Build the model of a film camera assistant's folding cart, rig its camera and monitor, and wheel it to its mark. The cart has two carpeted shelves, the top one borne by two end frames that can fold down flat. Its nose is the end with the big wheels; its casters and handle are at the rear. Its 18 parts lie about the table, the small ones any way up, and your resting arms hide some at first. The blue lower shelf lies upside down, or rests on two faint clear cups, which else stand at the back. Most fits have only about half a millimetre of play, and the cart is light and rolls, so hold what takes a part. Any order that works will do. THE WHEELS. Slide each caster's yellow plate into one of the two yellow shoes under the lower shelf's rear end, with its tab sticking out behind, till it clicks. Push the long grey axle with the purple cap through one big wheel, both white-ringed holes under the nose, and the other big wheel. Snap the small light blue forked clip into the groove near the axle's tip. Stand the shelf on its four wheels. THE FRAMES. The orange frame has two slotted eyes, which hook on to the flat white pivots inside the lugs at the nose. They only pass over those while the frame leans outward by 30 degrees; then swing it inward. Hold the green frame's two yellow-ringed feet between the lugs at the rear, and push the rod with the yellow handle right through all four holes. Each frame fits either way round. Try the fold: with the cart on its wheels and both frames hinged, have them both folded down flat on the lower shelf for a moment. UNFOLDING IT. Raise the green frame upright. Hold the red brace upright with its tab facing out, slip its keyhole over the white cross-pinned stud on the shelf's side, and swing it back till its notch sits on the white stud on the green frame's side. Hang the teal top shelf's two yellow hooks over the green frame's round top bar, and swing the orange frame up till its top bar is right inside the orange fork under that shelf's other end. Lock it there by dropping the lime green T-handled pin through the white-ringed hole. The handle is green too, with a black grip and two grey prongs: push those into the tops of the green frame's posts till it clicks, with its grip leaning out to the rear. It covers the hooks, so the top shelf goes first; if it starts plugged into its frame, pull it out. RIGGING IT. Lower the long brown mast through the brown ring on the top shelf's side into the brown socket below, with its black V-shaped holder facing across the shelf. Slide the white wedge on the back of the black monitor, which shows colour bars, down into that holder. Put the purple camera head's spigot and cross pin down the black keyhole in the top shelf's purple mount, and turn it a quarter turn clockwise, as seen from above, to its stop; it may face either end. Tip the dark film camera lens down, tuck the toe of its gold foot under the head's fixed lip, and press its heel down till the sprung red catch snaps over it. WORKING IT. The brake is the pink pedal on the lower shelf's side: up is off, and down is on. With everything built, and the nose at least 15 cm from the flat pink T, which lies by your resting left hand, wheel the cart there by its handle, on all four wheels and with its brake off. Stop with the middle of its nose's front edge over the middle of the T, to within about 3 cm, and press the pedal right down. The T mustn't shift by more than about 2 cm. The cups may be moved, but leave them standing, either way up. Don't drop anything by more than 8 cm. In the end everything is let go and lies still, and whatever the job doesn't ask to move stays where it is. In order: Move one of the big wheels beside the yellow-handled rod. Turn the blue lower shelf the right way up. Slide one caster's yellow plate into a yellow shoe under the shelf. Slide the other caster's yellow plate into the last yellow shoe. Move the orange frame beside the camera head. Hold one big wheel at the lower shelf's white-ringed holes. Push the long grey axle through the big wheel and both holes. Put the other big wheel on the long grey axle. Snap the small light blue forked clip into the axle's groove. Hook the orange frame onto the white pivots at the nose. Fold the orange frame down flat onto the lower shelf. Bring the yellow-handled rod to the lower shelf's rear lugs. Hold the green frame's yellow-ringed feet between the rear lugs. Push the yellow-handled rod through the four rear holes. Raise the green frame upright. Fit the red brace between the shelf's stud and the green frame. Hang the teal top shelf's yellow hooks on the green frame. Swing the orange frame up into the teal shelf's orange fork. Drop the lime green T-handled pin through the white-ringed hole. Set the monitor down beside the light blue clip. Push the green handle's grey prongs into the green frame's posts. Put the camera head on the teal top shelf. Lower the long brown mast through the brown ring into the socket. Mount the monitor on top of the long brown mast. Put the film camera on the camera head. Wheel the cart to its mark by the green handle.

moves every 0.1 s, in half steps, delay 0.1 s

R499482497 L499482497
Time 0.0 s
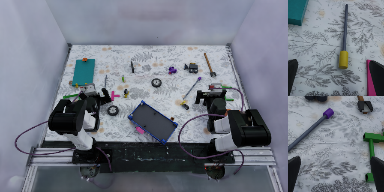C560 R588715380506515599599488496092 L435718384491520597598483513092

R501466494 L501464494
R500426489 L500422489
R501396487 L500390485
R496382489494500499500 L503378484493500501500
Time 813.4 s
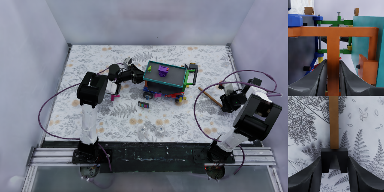C560 R612728359470588536578501562032 L508702402595501531501400501014

R490518493507496505490
R488514493507496505490
R490510493507496505490
R488508493504496506490
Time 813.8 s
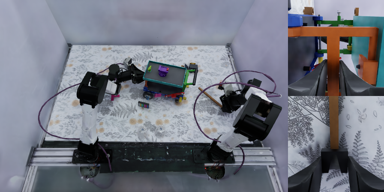C560 R612730359471588537578499562032 L508702402595501531501400501014

R487508490504496506490
R487506490504496506490
R487506490504496506490
R489504491504496506490
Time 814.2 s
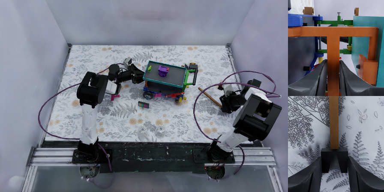C560 R611731358469588537578500563032 L508702402595501531501400501014

R493500497
R496496498
R499496502
R499494502
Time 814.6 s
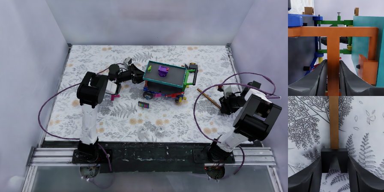C560 R610731358467587538577501564032 L508702402595501531501400501014

R500496500
hold
hold
hold
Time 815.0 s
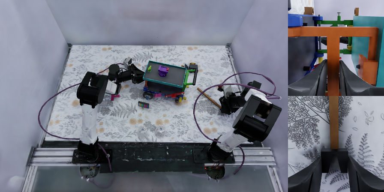C560 R610730358467586539577500564032 L508702402595501531501400501014

hold
R500502500498500499516
R500502500498500499516
R500502500498500499515
hold
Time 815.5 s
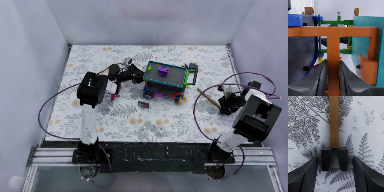C560 R610730358467586539577500564046 L508702402595501531501400501014

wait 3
R503492497
R507484494
R510472491
R511458490
R515448491
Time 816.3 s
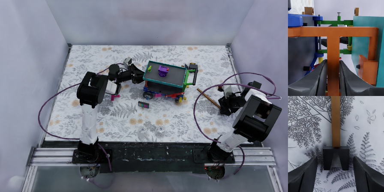C560 R610729356467587538577502564046 L508702402595501531501400501014

R516442494
R511458494
R504472495
R502482496
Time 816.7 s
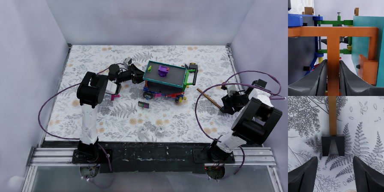C560 R612724356468587539577500563046 L508702402595501531501400501014

R502484501
R504484502
R505484504
R507486505
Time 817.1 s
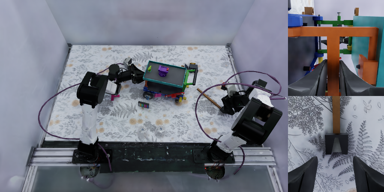C560 R612724355467587538577501564046 L508702402595501531501400501014

R505490504
R502494501
hold
hold
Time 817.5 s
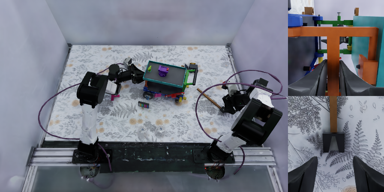C560 R612722356468587538577500564046 L508702402595501531501400501014

hold
hold
R496486489503502499510
R490472478504502495510
R478442451508500492507
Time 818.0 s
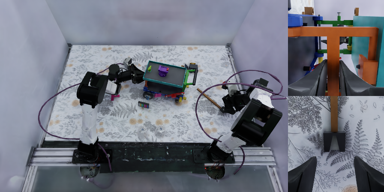C560 R613720355469586540577498564055 L508702402595501531501400501014

R466424428509500489500
R454416406507500490500
R447418392502500490500
R441424385497500492500
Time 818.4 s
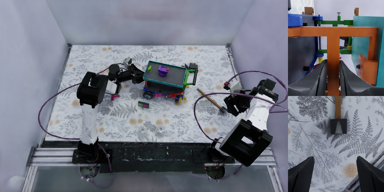C560 R609703346479584551576482562056 L508702402595501531501400501014

R444422388496500494500
R449416395494512498500
R452418399494522504500
R460448422487534516500
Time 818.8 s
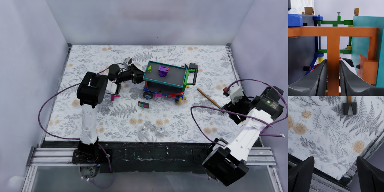C560 R602687331488581557578472556056 L508702402595501531501400501014

R469476445484540526500
R478504471481544533500
R488512482482550536500
R498510490483556534500
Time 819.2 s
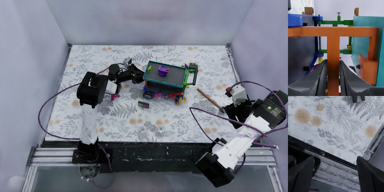C560 R598683325490583555589482543056 L508702402595501531501400501014

R504508495484558532500
R507508499485560530500
R509506500485562530500
R512506503487562529500
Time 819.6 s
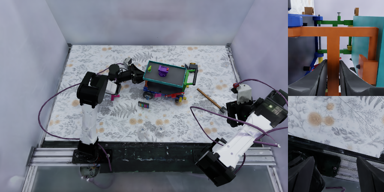C560 R597683324491584553598498520056 L508702402595501531501400501014

R514504504488562528500
R513504506489562526500
R515504506490562524500
R517502507492562525500
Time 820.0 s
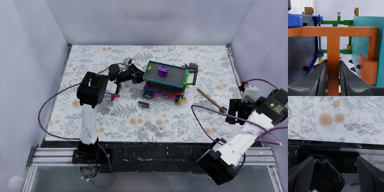C560 R596683324493586551599511495056 L508702402595501531501400501014

R520502509492562523500
R520502509492562523500
R520502509492560523500
R520502509492562523500
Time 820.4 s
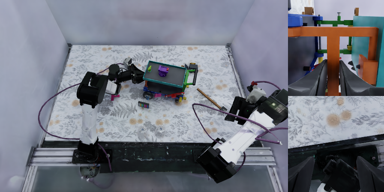C560 R596683324496587549592522469056 L508702402595501531501400501014

R520502509493562521500
R518504508493562521500
R518504508493562521500
R521504507495562522500
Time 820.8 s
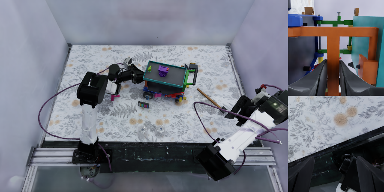C560 R596683324499588548578531446056 L508702402595501531501400501014

R521504507495562522500
R519506506495562522500
R517506507495560522500
R515508505494560524500
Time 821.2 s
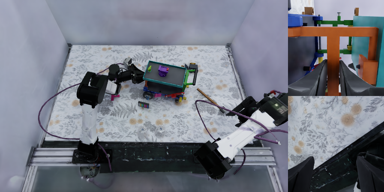C560 R597682325502588547557538427056 L508702402595501531501400501014

R516510503492562523500
R514510502492562523500
R513512501494562524500
R511512500494562524500
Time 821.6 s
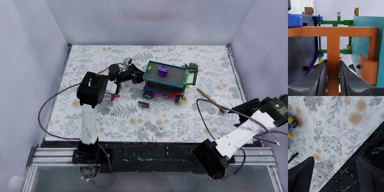C560 R599681325506589546533542415056 L508702402595501531501400501014

R510514498493564525500
R508518497493562525500
R508520497493564527500
R509520495493564527500
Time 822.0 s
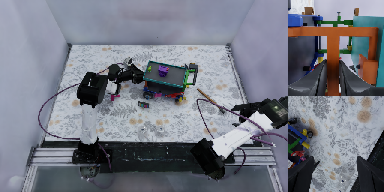C560 R599681325510589545506545411056 L508702402595501531501400501014

R509520495494564528500
R509520495494564528500
R509522495494564528500
R507522494494562528500
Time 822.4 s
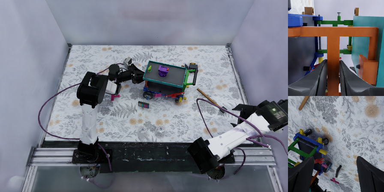C560 R600680325513589543477545414056 L508702402595501531501400501014

R509522495494564528500
R511530500494564530500
R515536506494564530500
R523558523488556532500
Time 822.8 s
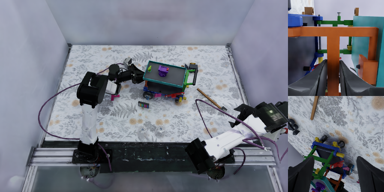C560 R600682325514590540450542424056 L508702402595501531501400501014

R533572540486548531500
R541574546486542527500
R553578554486536522500
R558580558486530518500
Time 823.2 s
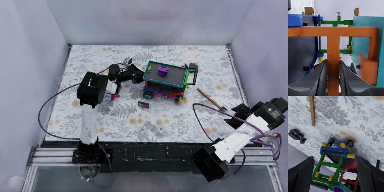C560 R601690330504594534433528431056 L508702402595501531501400501014

R555584563487522516500
R546568550490516509500
R543570551491512507500
R541574552491510507500
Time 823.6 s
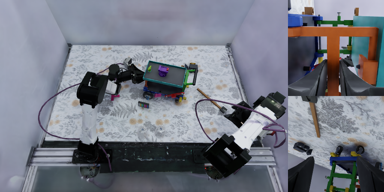C560 R606699338497596529427518434056 L508702402595501531501400501014

R539584556489508510500
R533572545489508510500
R531572544490506509500
R526564540491506507500
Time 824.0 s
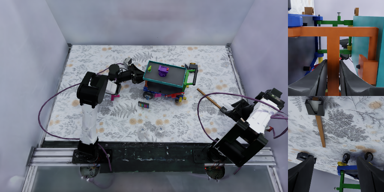C560 R611708345491596525425510434056 L508702402595501531501400501014

R520562539492504508500
R516562533490504509500
R513552530493504506500
R508538521494504504500
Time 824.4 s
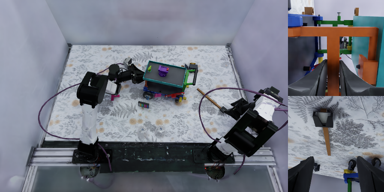C560 R614715350487597522425505434056 L508702402595501531501400501014

R507532518497504503500
R506530516496504505500
R506530516496504505500
R504530515494502504500
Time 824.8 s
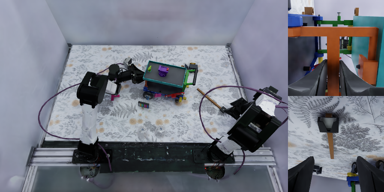C560 R615718352485597521424503435056 L508702402595501531501400501014

R505528518494502504500
R505526518495502502500
R506520516
R505516513
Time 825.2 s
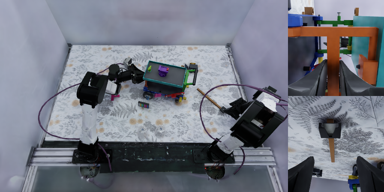C560 R615721354483596520425501434056 L508702402595501531501400501014

R502512510
R501512507
R501512507
R500512504
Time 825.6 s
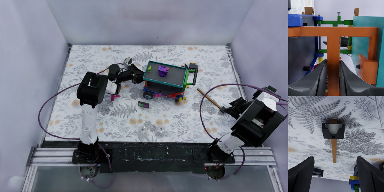C560 R616721354484596520424501434056 L508702402595501531501400501014

R500510504
R503506503
R504504500
R503502499
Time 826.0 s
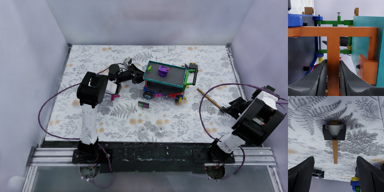C560 R615722355483596520424500435056 L508702402595501531501400501014

hold
hold
R500516500498500499492
R499532502498500499492
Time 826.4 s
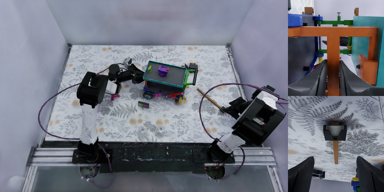C560 R616722355483597520424500435054 L508702402595501531501400501014

R497532501497500501494
R494540498
R491542492
R487544490
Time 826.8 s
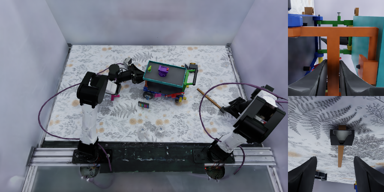C560 R617725357485597521424502436048 L508702402595501531501400501014

R485542489
R487532490
R489530491
R487530490
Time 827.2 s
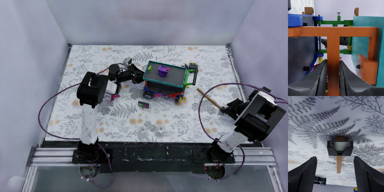C560 R616729357484597520424501436048 L508702402595501531501400501014

R486534487
R484536487
R486528487
R488522488
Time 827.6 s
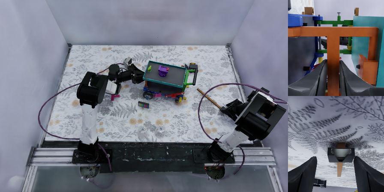C560 R616731358484597520424501436048 L508702402595501531501400501014

R487516486
R487516484
R486516483496498505500
R486516483494498504500
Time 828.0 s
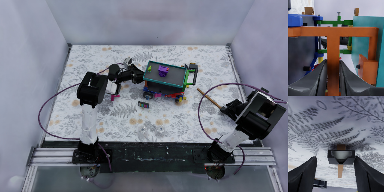C560 R616732358485597521424502436048 L508702402595501531501400501014

R487514486
R491508490
R494504493
R497500497
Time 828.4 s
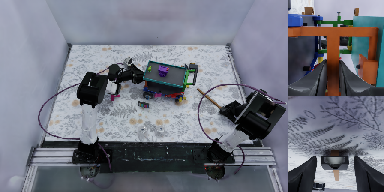C560 R615734357483597519424499435048 L508702402595501531501400501014

hold
hold
R498500499500498500460
R498500499500498500460
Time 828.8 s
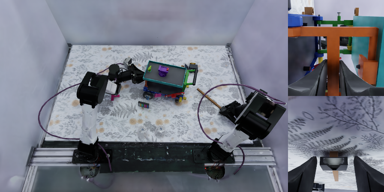C560 R615734356483597519424499435037 L508702402595501531501400501014

R498500499500500500464
R498498499500500500469
R498500499500500500469
R498500499500500500469
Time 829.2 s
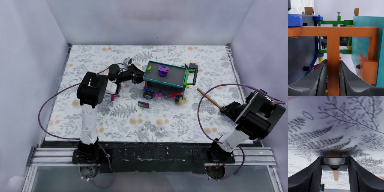C560 R615734356483597519424499435032 L508702402595501531501400501014

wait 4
R500480500
R500462500
R500424509
R504390526
R506372561507488488490
R500376581510480482490
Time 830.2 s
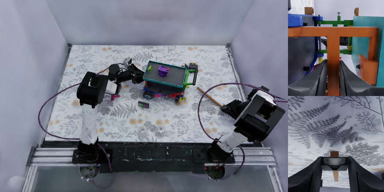C560 R615723359485597518426501433032 L508702402595501531501400501014

R488404582507472479490
R487426580506470476490
R498458554501480483490
R501466557502478479490
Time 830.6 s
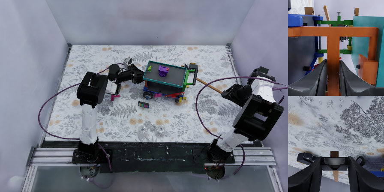C560 R611710372492597521439512422032 L508702402595501531501400501014

R503462564504472476490
R501452583509464469490
R499446593512460466490
R501446588513460464490
